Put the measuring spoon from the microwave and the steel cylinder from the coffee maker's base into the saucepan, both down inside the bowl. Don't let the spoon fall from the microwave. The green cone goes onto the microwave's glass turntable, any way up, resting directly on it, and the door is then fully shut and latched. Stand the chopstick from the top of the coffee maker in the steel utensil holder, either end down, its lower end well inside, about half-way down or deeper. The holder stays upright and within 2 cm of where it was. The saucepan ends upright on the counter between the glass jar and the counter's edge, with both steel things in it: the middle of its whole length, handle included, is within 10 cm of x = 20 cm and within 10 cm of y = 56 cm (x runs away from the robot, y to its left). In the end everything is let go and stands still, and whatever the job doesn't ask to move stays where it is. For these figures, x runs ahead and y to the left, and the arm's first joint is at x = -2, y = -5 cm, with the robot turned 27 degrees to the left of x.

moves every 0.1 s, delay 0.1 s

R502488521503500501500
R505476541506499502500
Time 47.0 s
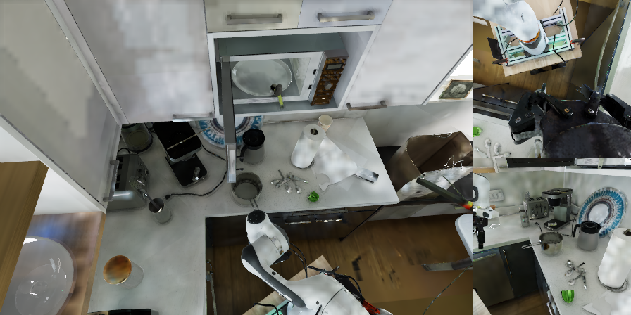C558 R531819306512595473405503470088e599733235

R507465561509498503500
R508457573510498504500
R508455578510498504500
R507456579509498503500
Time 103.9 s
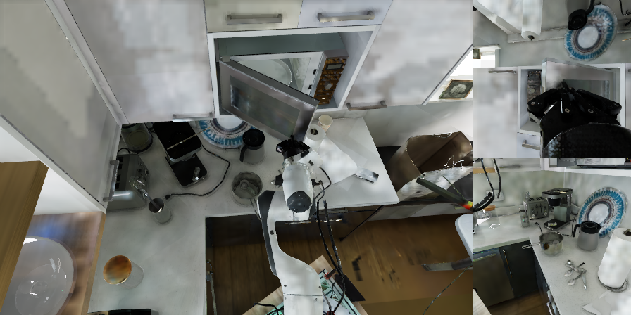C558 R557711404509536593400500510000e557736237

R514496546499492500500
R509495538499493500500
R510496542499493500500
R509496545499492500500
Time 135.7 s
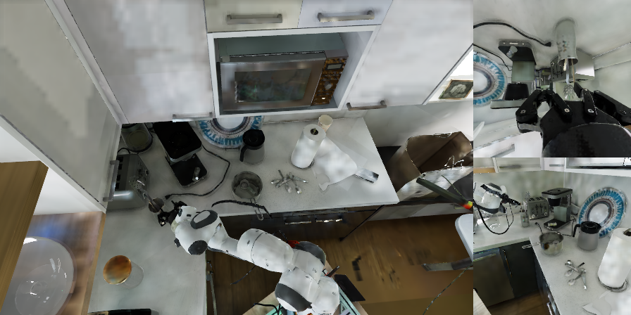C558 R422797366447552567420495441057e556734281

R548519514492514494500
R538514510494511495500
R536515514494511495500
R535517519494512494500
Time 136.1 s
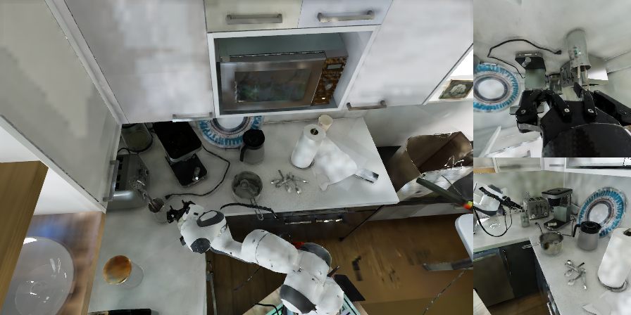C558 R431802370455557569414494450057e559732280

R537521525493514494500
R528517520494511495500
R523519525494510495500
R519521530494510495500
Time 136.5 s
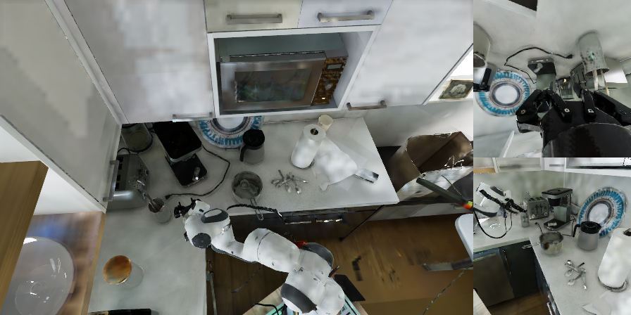C558 R441807376466562570408493461057e560732281

R517526537493511494500
R510522531495509495500
R503521536495508495500
R498521540496508496500
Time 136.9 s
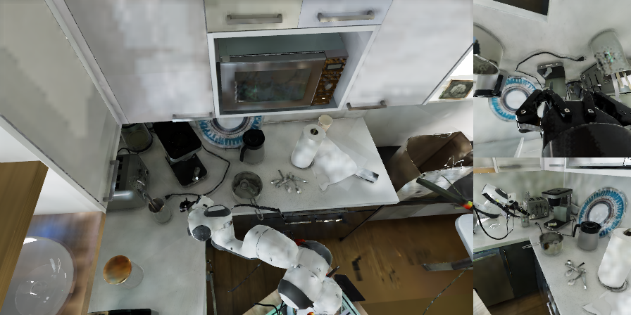C558 R447813384475567570405494471057e558734284

R496523547496509496500
R494519540497507496500
R491521542496506496500
R490522543496507496500
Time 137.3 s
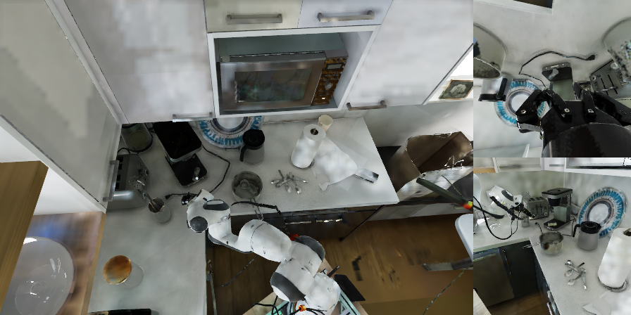C558 R448818393480569570403495477057e553737288

R489523548496508496500
R489519540497506496500
R488521542497506496500
R489522544496506496500
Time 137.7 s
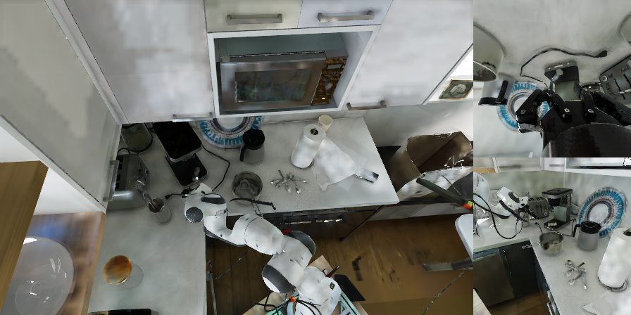C558 R448823403486571569401496484057e548742294

R489523546496507496500
R489520540496505496500
R489521535497504497500
R489520530497503497500
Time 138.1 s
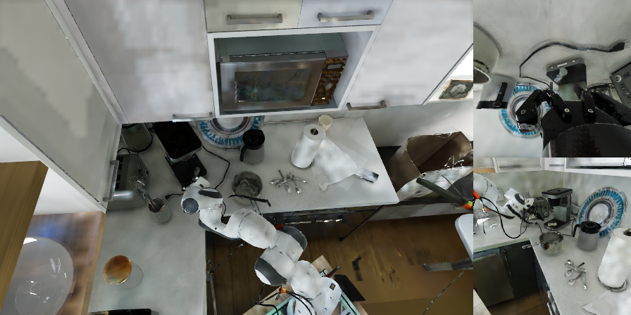C558 R447828413492572569400498490057e542749301

R490518526497502497500
R491516523497502497500
R492514520497502497500
R493513517498501498500
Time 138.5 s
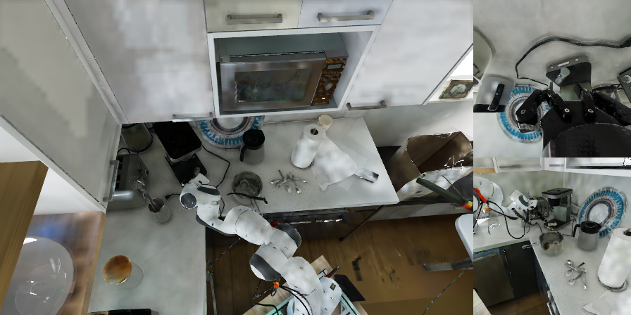C558 R446832420494573568400498493057e539755305

R493512514498501498500
R494512513497501498500
R494511513497501498500
R494511513497501497500
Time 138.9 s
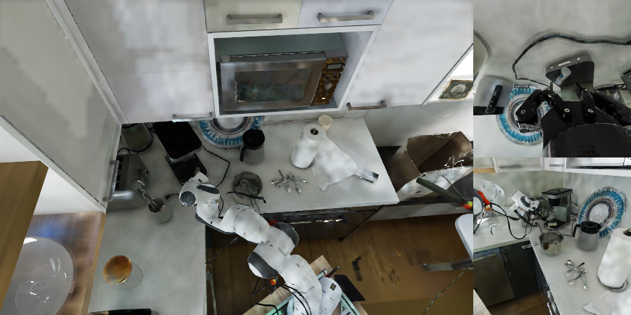C558 R445835423495573568400498494057e537758307

R494509510497500497500
R494508507497500498500
R494507504497500498500
R495506503498500498500
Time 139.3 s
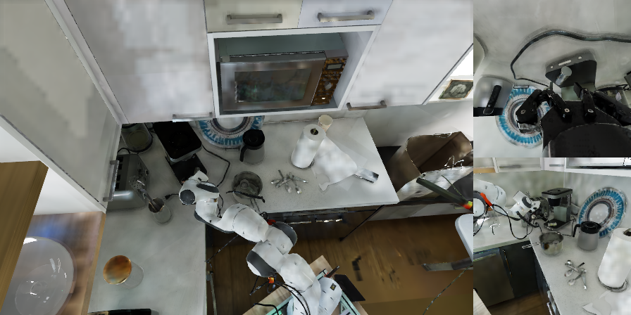C558 R445835425495573568400498495057e537760308

R496506503498500498500
R496506502498500498500
R495505502498500498500
R495503502
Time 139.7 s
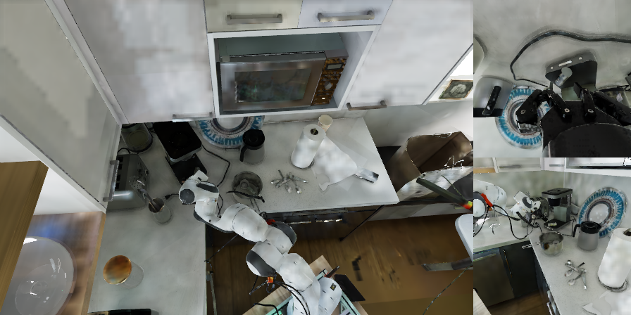C558 R445836425496574567400499495057e536761309

R496501501
R497499500
hold
R501498499
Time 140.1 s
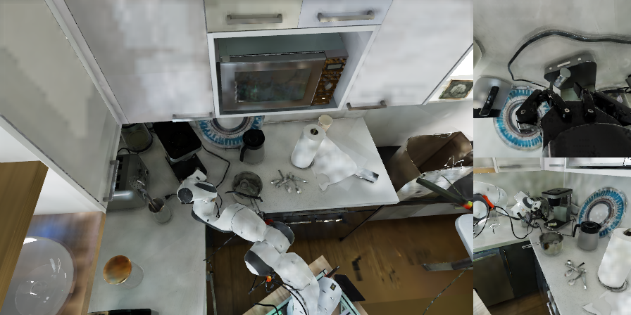C558 R443837426497575567400500495057e535763309

R502499499
R502500499
R502500499
R502500499
R502500499
R502500499
R502500499
R502500499
R502500499
R502500499
R502500499
R502500498
R502500498
R501500498
R501499498
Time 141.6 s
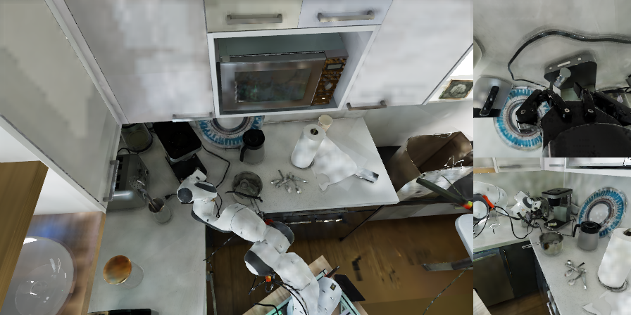C558 R443837426497574567400501495056e535763309

R501498499
R501498499
R500498499
hold
hold
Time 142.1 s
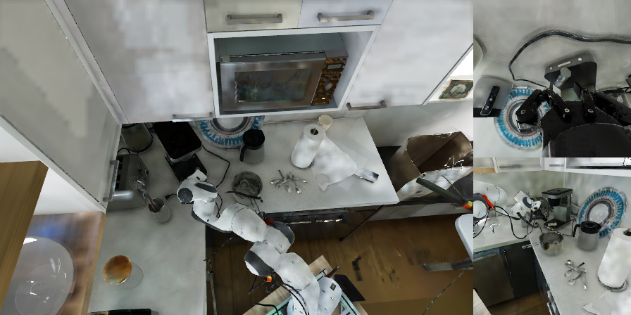C558 R444837426497575567400501495056e535763309

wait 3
R498509511
R498516519500499500500
R497521525
R495519524
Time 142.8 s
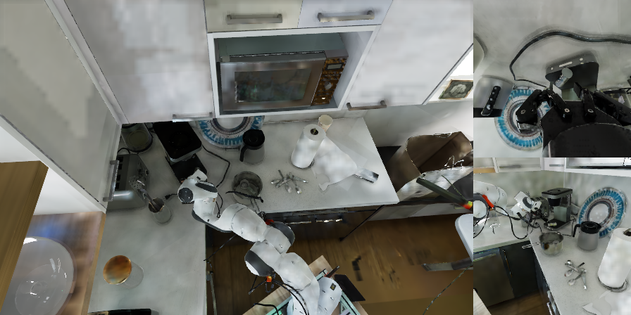C558 R445838426498575566400501495056e535763309

R492519525500497501500
R490516525501497501500
R489515524501497501500
R489514522
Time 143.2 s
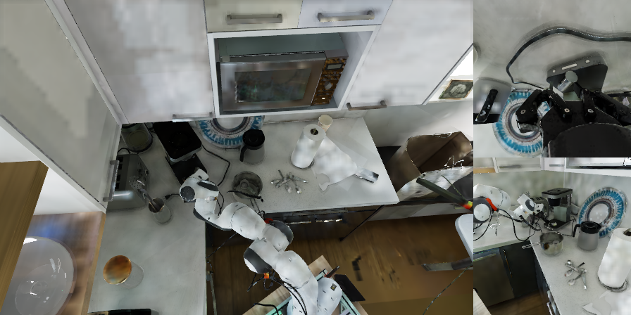C558 R446843430498575566400501495056e534767312

R490513521
R490512520
R490511519
R491511519
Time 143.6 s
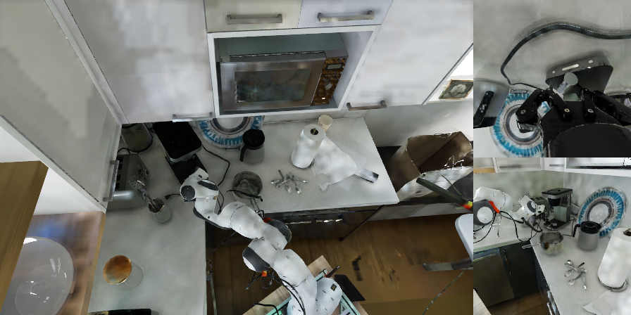C558 R445846433498575566400502495056e533770314

R491510518
R491508516
R491506514
R492505513
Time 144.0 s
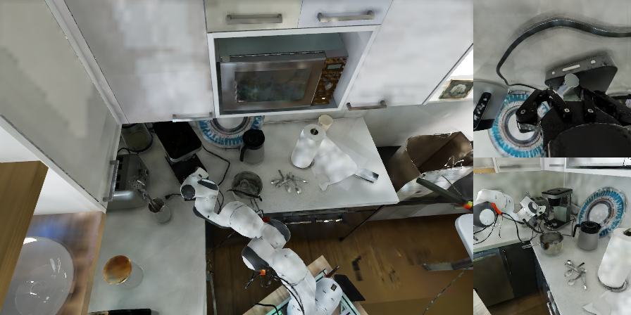C558 R445847434498575566400501495056e533773315

R492504512
R493504511
R493502510
R493499509
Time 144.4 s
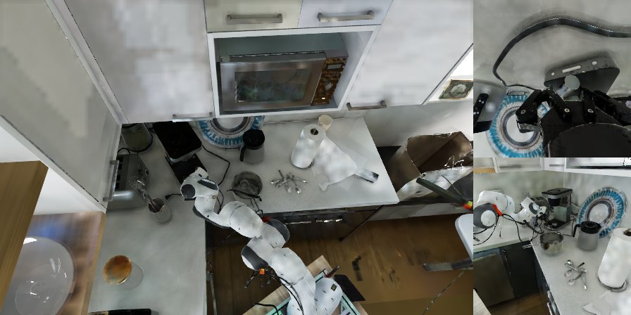C558 R444850436497575566400502494057e532775316

R494495506
R496495503
R497495500
R499496499
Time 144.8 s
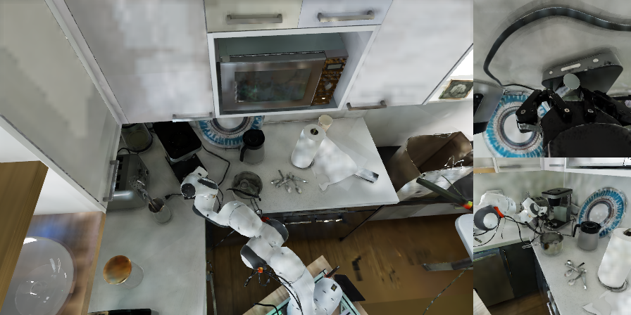C558 R443849438496574567400501493057e532777317

R500497498
R501499498
R502500498
R502500498
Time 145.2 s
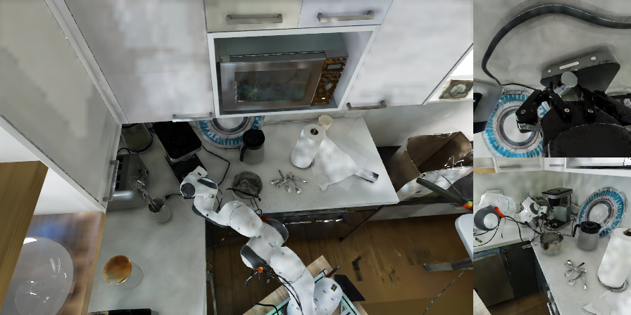C558 R442849438495574567400500493057e532777317

R502500498
R502500498
R502500498
R502500498
R502500498
R502500498
R502500498
R502500498
R502500498
R502499498
R502499498
R502498499
R501498499
hold
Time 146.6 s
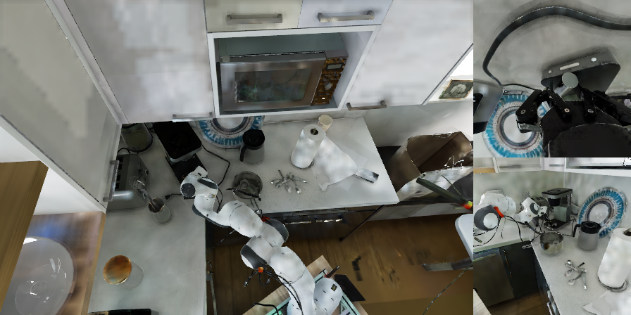C558 R443849438496574567400500493056e532777317

hold
hold
hold
hold
R500500500500500500460
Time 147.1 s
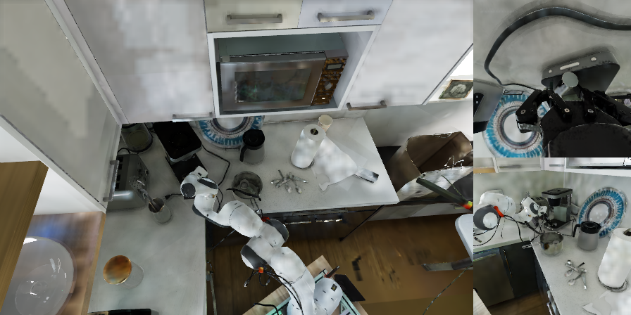C558 R443848437496575567400501493056e532777317

R500500500500500500460
R500500500500500500460
R500500500500500500460
R500500500500500500466
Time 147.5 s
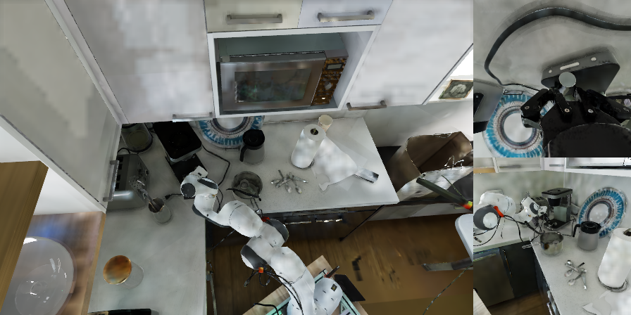C558 R443848437496575566400501493032e532777317

R500500500500500500468
R500500500500500500468
R500500500500500500468
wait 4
R501484489
R502467478
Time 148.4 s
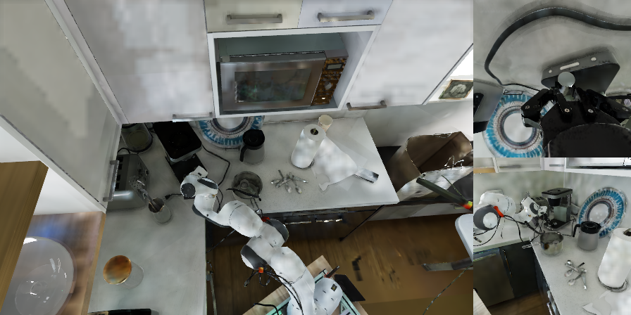C558 R443848437496575566400501493032e533774316

R511453467497497501490
R520443458495494501490
R533450459490489501490
R543460464486485501490
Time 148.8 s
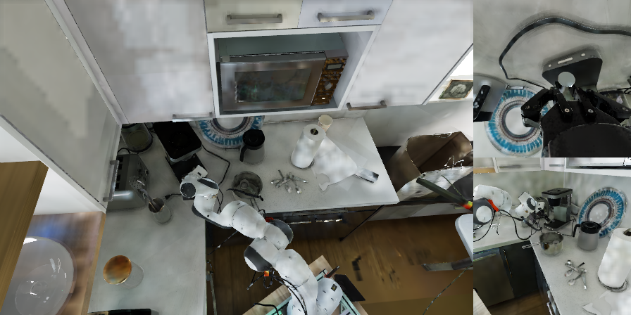C558 R444837430493576564401500489032e536766313

R537476476489487502490
R538483482489485503490
R535488484488484504490
R536487484486481504490
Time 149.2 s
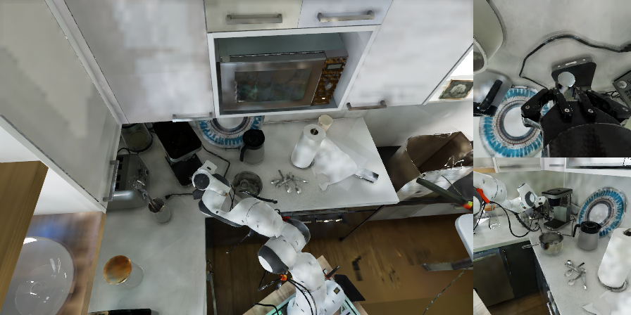C558 R455828423485584552403498476032e549751309

R540482487486480505490
R544479488486480505490
R547479487486481504490
R535484491490487503490
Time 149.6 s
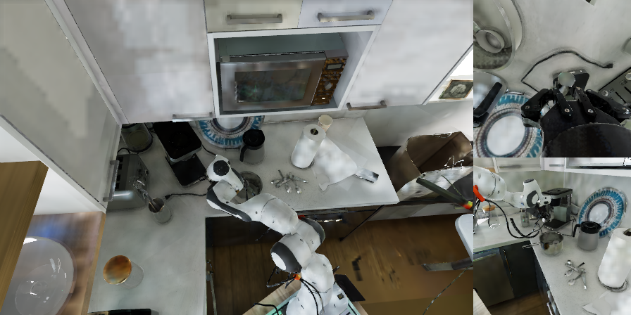C558 R466825418474591533410489458032e559745309

R535485491491488503490
R536487491490488503490
R533489493491489503490
R540489496491490503490
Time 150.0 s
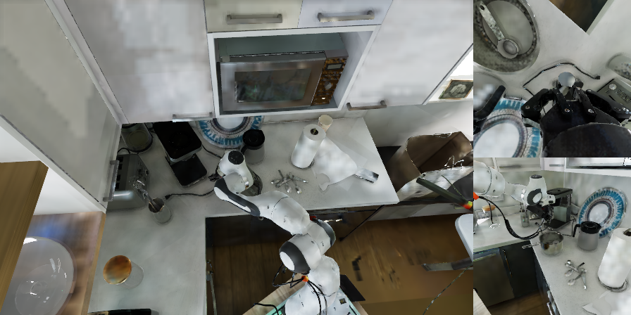C558 R476821414469593517418483446032e567742307

R544489497492490503490
R546490496491490504490
R549491497492491504490
R551493498493493503490
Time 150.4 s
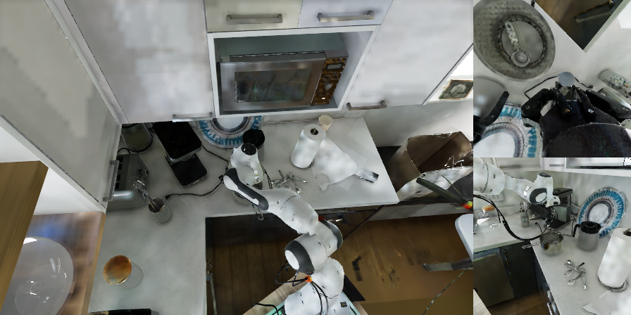C558 R488820410467594503425476438032e571740306

R548495499494494503490
R537495501496496503490
R531495502497497503490
R527495503498498503490
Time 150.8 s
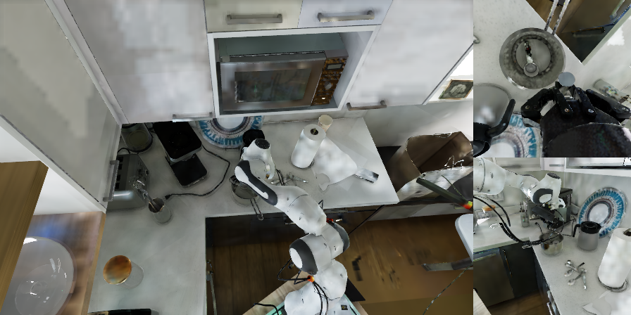C558 R502820408466594492432470433032e576739305

R525495503
R524495504499500502490
R522495505
R520494506500501502490
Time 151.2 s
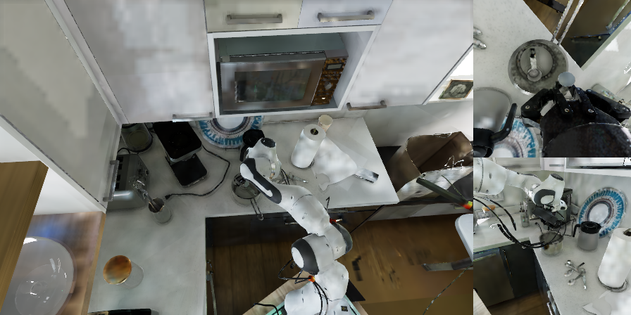C558 R507821406466593488435468432032e577738305

R518494507
R517494508500501502490
R517494508
R517494508500502502490
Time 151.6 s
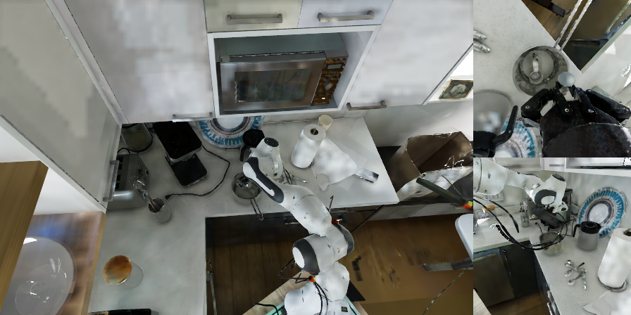C558 R510821405466593486436466431032e578738304

R514494509500503502490
R511493510500503502490
R509493511501503502490
R508493511501503502490
